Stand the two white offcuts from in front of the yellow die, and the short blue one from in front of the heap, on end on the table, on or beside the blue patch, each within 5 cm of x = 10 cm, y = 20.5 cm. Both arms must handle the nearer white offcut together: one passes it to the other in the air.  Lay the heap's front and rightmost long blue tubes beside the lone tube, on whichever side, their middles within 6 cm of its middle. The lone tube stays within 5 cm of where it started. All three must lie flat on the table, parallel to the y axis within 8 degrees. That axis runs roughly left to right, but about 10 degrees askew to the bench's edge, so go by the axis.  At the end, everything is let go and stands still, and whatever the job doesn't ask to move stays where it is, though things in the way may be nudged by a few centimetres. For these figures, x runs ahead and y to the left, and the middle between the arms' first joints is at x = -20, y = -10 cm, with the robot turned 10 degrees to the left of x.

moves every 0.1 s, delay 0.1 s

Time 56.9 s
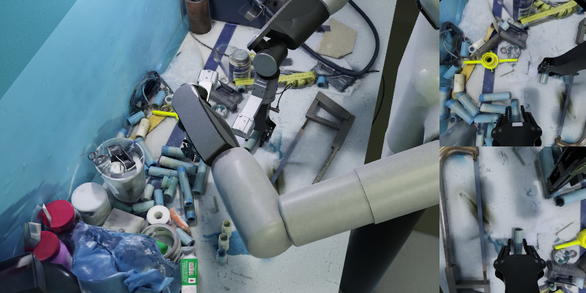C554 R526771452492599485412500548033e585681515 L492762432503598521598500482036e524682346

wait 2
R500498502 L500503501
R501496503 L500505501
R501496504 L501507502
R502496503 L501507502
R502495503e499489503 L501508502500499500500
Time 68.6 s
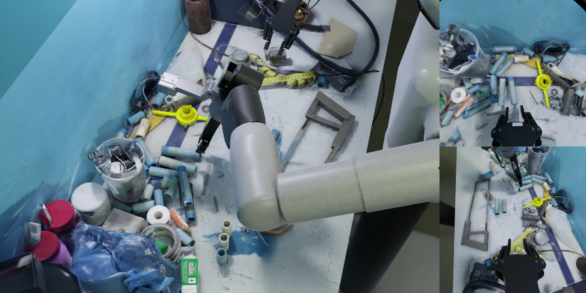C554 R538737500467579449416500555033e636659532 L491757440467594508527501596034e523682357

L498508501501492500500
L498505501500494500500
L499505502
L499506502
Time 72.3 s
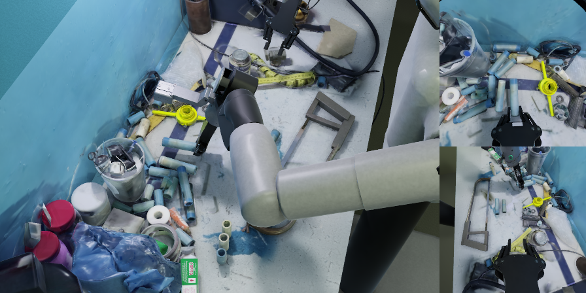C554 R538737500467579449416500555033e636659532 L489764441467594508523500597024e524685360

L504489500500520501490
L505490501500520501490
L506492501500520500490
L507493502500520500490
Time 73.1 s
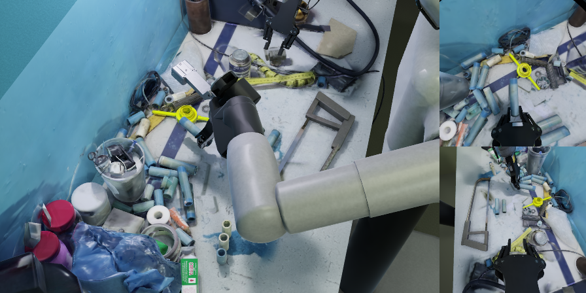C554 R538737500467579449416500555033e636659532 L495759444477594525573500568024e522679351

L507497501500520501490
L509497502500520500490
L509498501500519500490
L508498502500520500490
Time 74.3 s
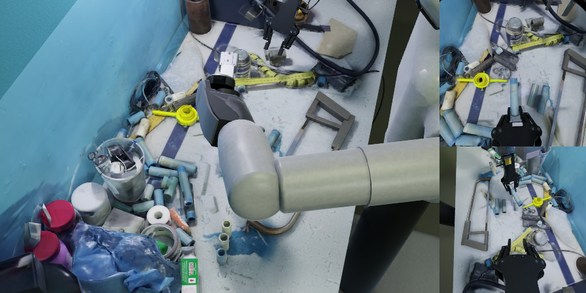C554 R538737500467579449416500555033e636659532 L508759447505594534599500486024e519663353

L505504502500520501490
L505505502500520500490
L504506501500515500490
L503507502500511501490
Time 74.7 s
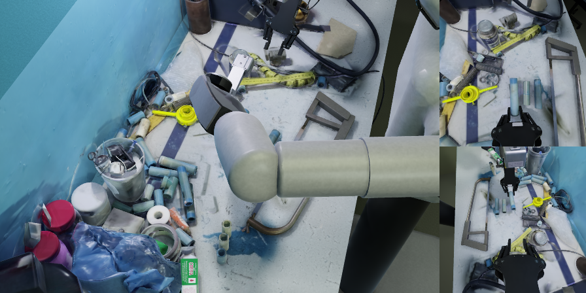C554 R538737500467579449416500555033e636659532 L511761448515594532591500459024e519660358

L503511502500506501490
L502513501
L502510500e501511500
L501508501e501510499
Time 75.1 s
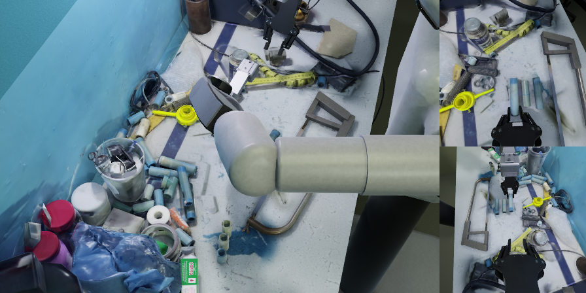C554 R538737500467579449416500555033e636659532 L512765448516594530588500452024e519661360

L501507501
L499508500
L499505501
L499505501
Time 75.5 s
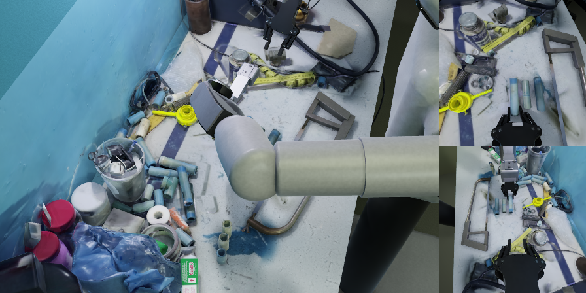C554 R538737500467579449416500555033e636659532 L512768448516594530588500452024e519664360

L500506501
L500507500
L500504500
hold
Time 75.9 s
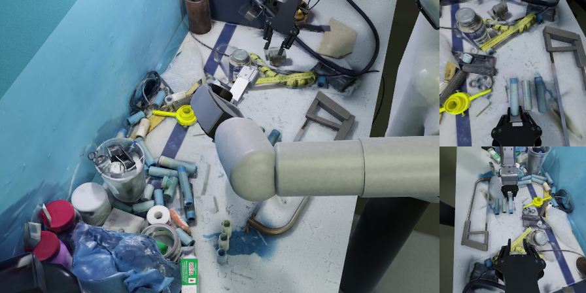C554 R538737500467579449416500555033e636659532 L512771448516594530588500452024e519665361

hold
hold
hold
L499500501500500500514
L500500501500500500511
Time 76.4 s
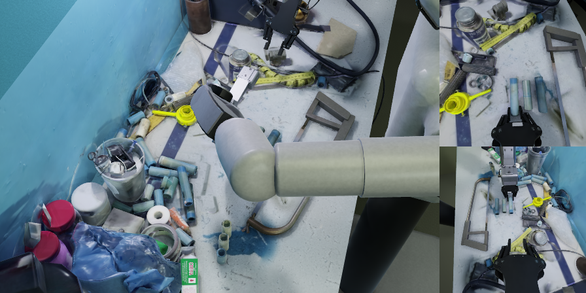C554 R538737500467579449416500555033e636659532 L512771448516594530588500452025e520666361

L500500500500500500508
hold
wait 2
L501490500
L500480500
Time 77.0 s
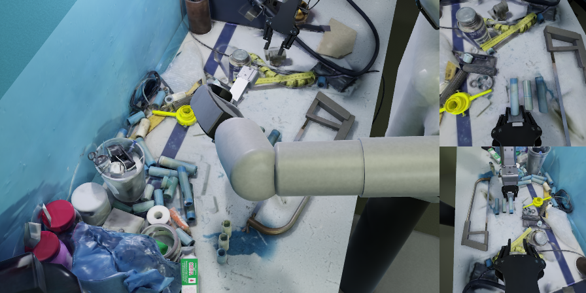C554 R538737500467579449416500555033e636659532 L512770448516594530588500452034e519665361

L496464496
L492455491
L486454482
L482458475
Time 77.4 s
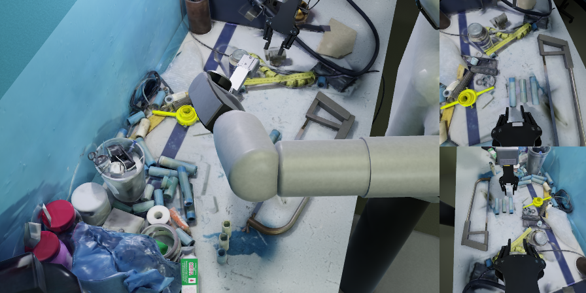C554 R538737500467579449416500555033e636659532 L511757445517594530588500452034e519658356

L483469475e503485472
L485477479e503491477
L493487490
L496494497
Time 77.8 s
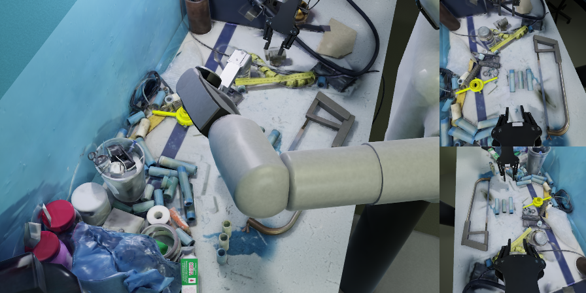C554 R538737500467579449416500555033e636659532 L506747437516594530588500452034e520652346

hold
hold
hold
hold
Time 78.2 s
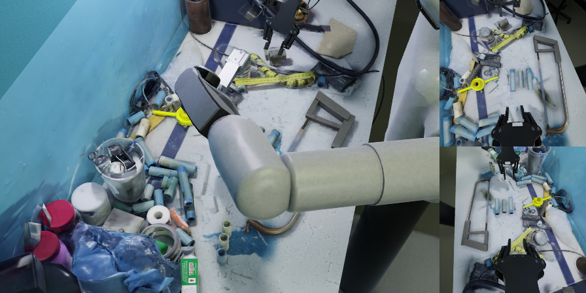C554 R538737500467579449416500555033e636659532 L506746436516594530588500452034e520651346

hold
hold
hold
hold
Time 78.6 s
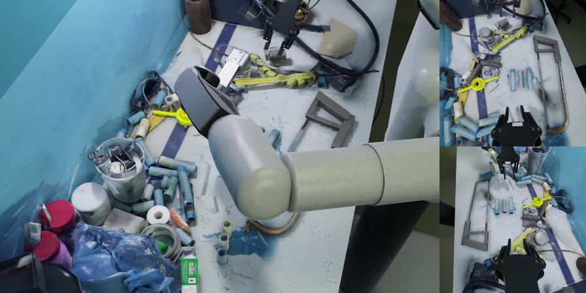C554 R538737500467579449416500555033e636659532 L505746436516594530588500452034e520651345

hold
hold
hold
hold
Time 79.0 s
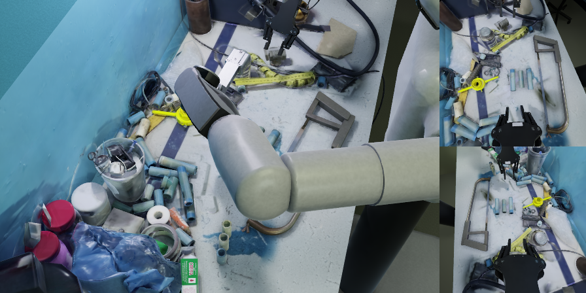C554 R538737500467579449416500555033e636659532 L505746436516594530588500452034e520651345

done
